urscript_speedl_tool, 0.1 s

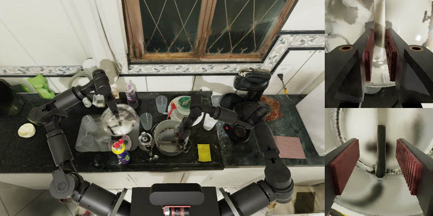R 84 1130 445, -19 98 1, 2 0 100, 43. L -292 978 546, -1 100 0, 44 0 -90, 12. Camera 1227, -1 86 52, 100 1 0

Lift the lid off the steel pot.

speedl(in_tool([0.011, -0.002, -0.053, 0.00, 0.00, 0.00]), a=5) # right
rq_move(119) # right
speedl(in_tool([0.000, 0.000, 0.000, 0.00, 0.00, 0.00]), a=5) # left
rq_move(255) # left
